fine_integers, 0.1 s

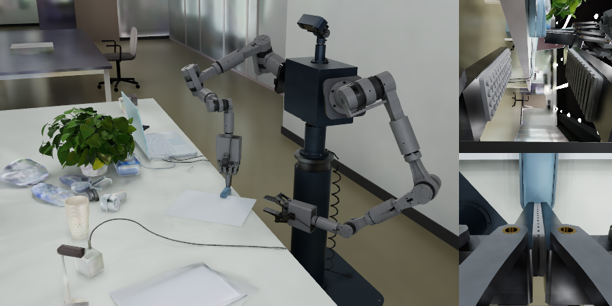R 316 -37 47, 0 0 -100, 78 -62 1, 0. L 218 129 13, 53 -85 2, 2 4 100, 42. Camera 940 1676 840, -32 -88 -34, -94 34 0
31645,-3663,4664,28243,13647,31,0,21830,12853,1318,14942,4577,4046,4206

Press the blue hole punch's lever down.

32108,-3077,5973,28183,13670,36,0,21777,12951,1016,15012,4606,4036,4424
